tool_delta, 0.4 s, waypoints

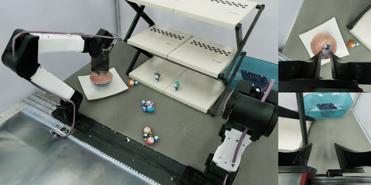R 412 623 603, 49 23 84, 85 9 -52, 86. L -180 593 851, -4 75 66, 100 1 4, 28. Camera 700, 0 65 76, 100 0 0

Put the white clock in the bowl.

R500500500 L487501522500501500485
